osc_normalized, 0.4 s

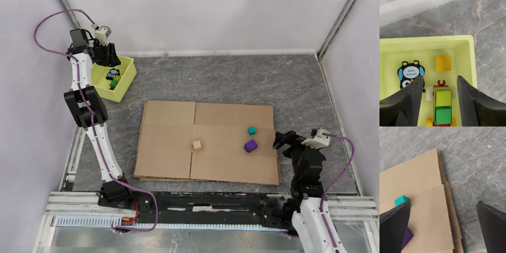R 275 -288 117, 97 -1 -24, -10 -92 -38, 85. L 580 469 126, 72 -31 -63, -29 -95 14, 43. Camera -166 -6 977, 46 10 -88, 13 -99 -4

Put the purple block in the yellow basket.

[0.000, 0.000, 0.000, 0.000, 0.000, 0.000, -1.00, -0.131, -0.266, 0.140, 0.076, -0.023, -0.042, -0.02]
